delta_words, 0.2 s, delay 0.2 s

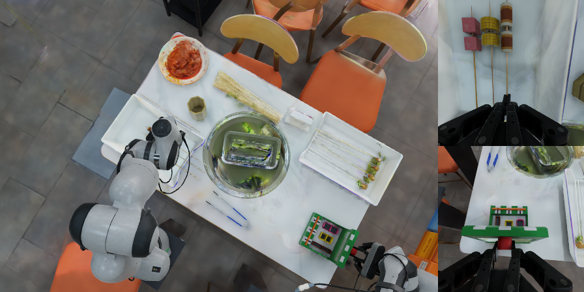R 520 1289 -237, -38 91 19, 44 -1 90, 27. L -192 1429 196, 2 100 -4, 54 2 84, 2. Camera 1475, 0 99 14, 100 0 0

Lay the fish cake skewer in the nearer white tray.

R left 3 down 2 away 4 cw 1 close 2 L right 5 down 11 away 6 tipright 2 close 2
